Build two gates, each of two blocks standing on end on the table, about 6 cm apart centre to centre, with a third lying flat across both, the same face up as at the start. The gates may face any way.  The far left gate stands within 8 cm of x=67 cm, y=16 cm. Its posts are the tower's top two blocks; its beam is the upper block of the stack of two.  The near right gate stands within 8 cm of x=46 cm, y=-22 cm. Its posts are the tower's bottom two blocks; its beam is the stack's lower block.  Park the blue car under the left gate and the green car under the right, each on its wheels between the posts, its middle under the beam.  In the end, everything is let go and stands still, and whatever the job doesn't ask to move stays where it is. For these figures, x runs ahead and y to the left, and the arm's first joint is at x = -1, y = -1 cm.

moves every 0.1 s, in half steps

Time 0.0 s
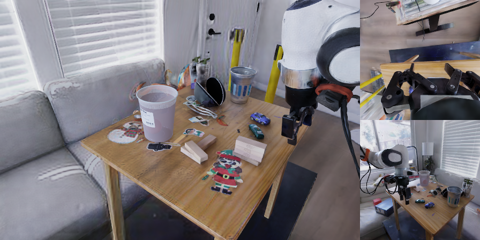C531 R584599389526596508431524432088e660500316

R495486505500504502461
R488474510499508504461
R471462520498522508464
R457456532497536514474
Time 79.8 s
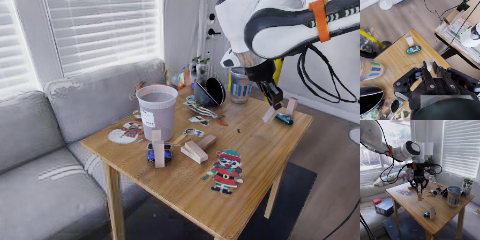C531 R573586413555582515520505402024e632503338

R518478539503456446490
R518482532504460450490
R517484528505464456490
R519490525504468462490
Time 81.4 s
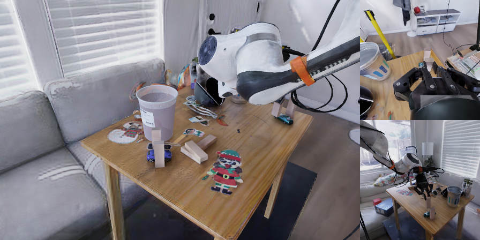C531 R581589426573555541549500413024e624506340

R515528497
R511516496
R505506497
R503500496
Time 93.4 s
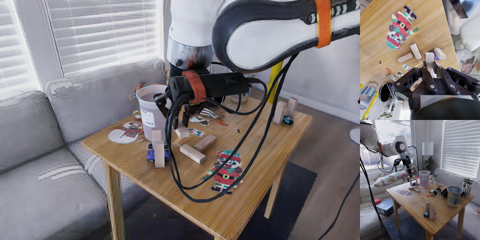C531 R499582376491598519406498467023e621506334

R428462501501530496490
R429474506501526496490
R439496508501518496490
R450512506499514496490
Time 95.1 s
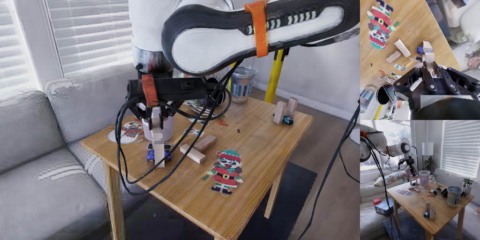C531 R485586380495598520402500480023e605515337

R506494491
R508496493
R507498495
R509500496
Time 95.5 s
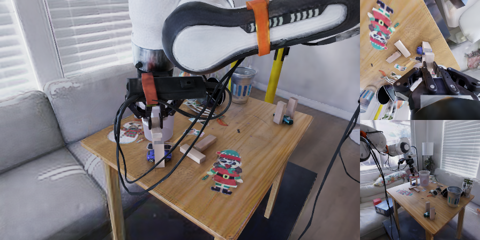C531 R485585379495598520402499480023e605515337

R507502497
R506502499
R504502499
R504502499
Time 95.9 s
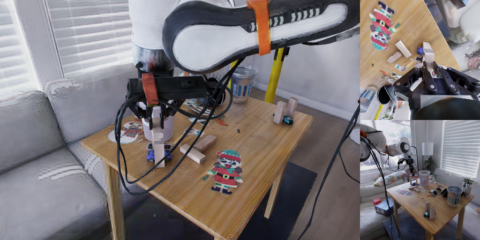C531 R486585379496598520402500480023e606515337

hold
hold
hold
hold
hold
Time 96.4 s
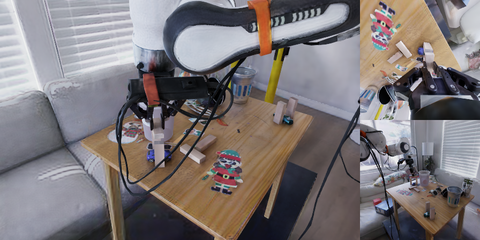C531 R486585379496598520402500480023e606514337

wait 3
R498508500502500500490
R501516496504500501490
R501518496
R496518497
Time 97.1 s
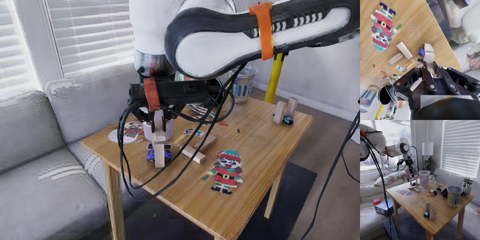C531 R487587378497598521402501480023e606514336

R496510499
R495504503
R495500503
R493500503
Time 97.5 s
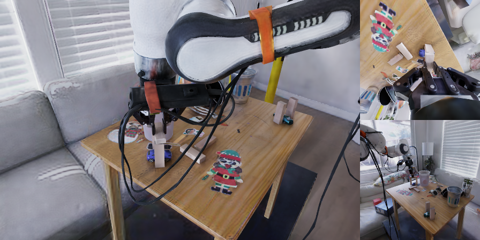C531 R487588378497598521402501480023e606514336

R493500503
R495500503
R497502504
hold
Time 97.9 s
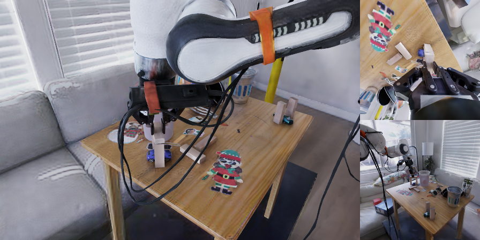C531 R487588378496598521402500480023e606514336

R500500502500500500527
R500500502500500500527
R500500502500500500527
R500500502500500500519
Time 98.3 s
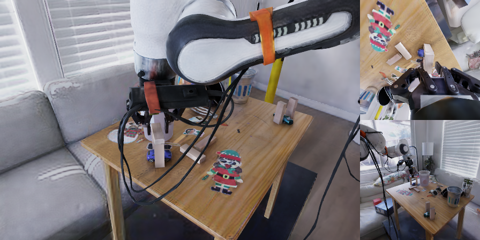C531 R487588378496598522402500480044e607514336

R500500502500500500510
hold
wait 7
R500480500
R500460498
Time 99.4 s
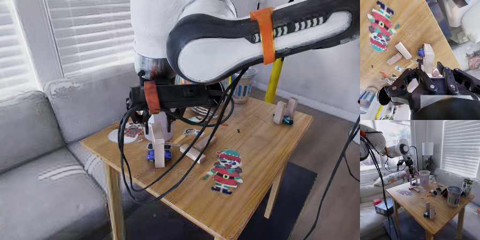C531 R487587378495598522402500480050e607514336

R512434501496490499500
R524416503493480496500
R553434509487468493500
R576460510481462492500
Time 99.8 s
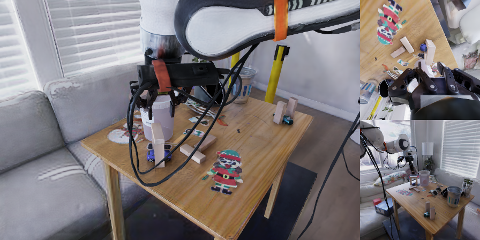C531 R490577381493598521404500472050e611511336

R600510499476452489500
R621550487474444486500
R617578467474442486500
R603588456476444489500
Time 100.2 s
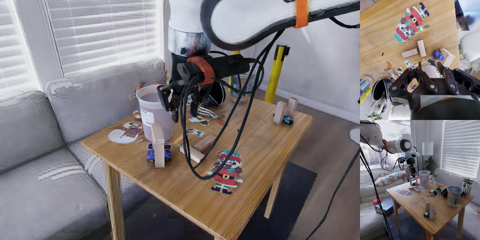C531 R503581383497599511412503452050e619507337

R577586453479452492500
R557578455481458494500
R535562462486470497500
R518546471490480500500
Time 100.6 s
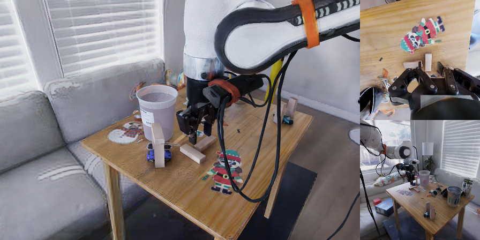C531 R514595379502600504425504434050e624505336

R506526479491488502500
R502508482491492504500
R499498485493494505500
R497494487493496505500
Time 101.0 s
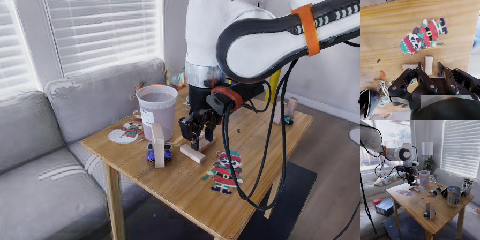C531 R515598378502600503427503432050e624505336

R497494485493496505500
R497496485493496503500
R498496489495498503500
R497498493
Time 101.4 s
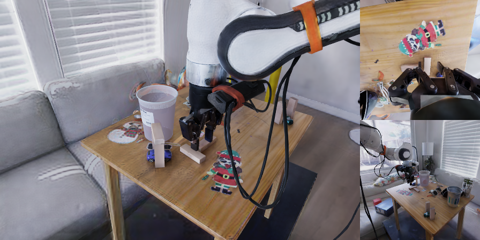C531 R515597376501600501427501431050e625505336

hold
hold
hold
hold
R500516502
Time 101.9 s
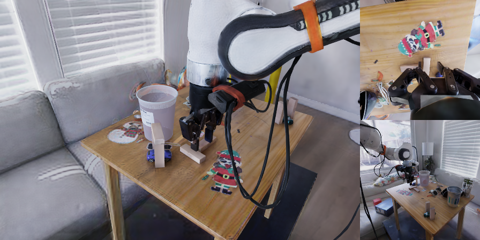C531 R515597376500600500428500431050e625504336

R500534502
R500548502500498498500
R498556502
R495552503
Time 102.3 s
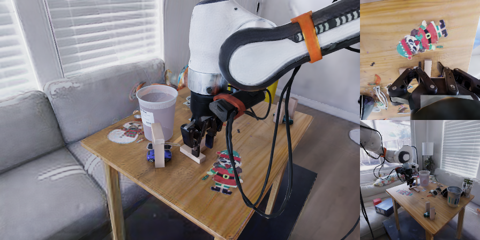C531 R515602376500600500428500431050e625505336

R493546503
R493534505
R493526505
R493516505
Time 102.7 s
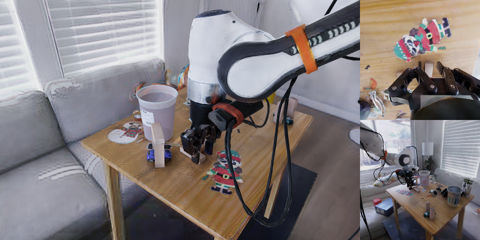C531 R515607376500600500428500431050e623505336

R493510505
R493508505
R491506504
R493506505500500500460
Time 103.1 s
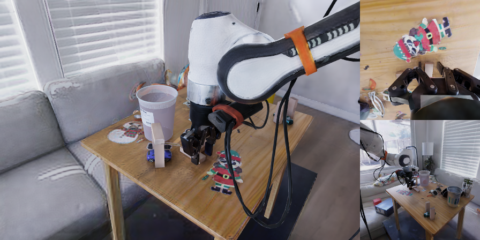C531 R515608375500600500428500431050e623505336

R493504505500500500460
R493502505500500500460
R495500503500500500462
R495496503500500500471
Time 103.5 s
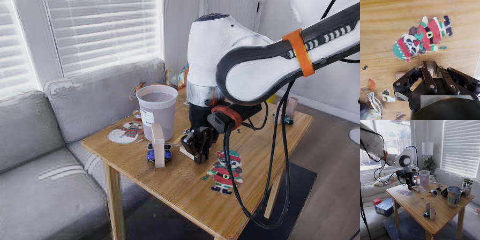C531 R515609376500600500428500431024e622506337

R495496503500500500476
R498498502500500500476
R500498500500500498476
hold
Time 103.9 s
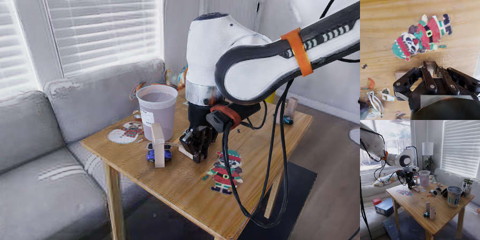C531 R514609376500600500428500431024e622506337

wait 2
R504500499
R504482499
R504464499
R516428503500492500490
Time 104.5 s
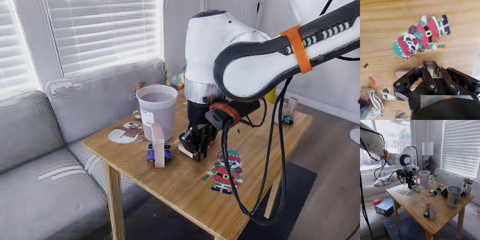C531 R514607376500600500428500430024e623506337

R529398506500484500490
R566378516500468500490
R597372525502454502490
R625390537500444502490
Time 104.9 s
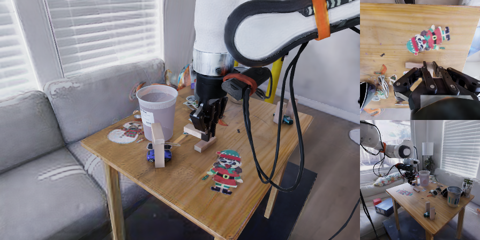C531 R521590380501600500441500419024e630503335

R646410545500440502490
R661440552500438502490
R666460555500436502490
R665478561500436502490
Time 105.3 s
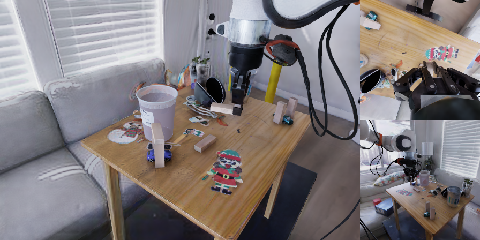C531 R541579390501600500470500405024e643500331

R664486565500436502490
R659494572502436502490
R655498578502434502490
R648504582502434502490
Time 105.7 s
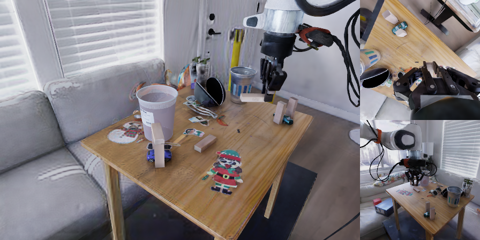C531 R563576404501600500502500400024e654499328

R643510585500434502490
R634516590500436502490
R625520594500436502490
R610524591502442502490
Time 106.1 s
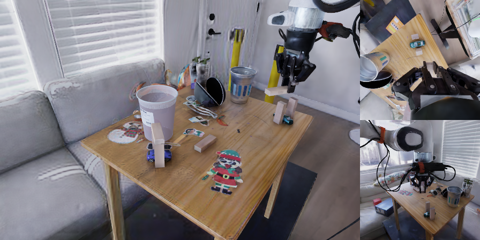C531 R581577418501600499530499405024e659499328

R596526588502448502490
R571534578502462502490
R552540574504474503490
R527542555504484501490
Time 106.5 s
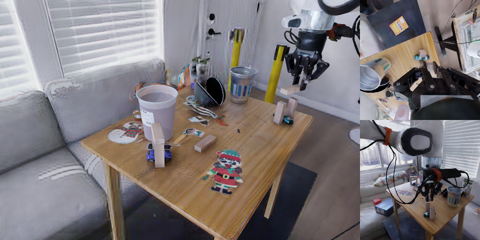C531 R596581430501600498551498414024e660500330

R511542537504490501490
R499530522504494501490
R497520514
R498512510
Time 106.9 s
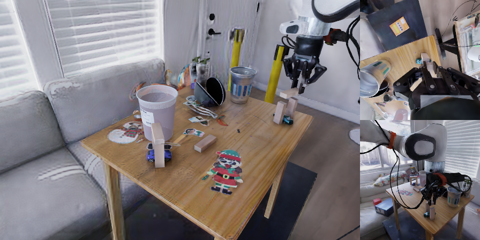C531 R597584432502600498553497415024e657500332

R498506510505500505490
R498506508505500505490
R500506508505500505490
R501506504
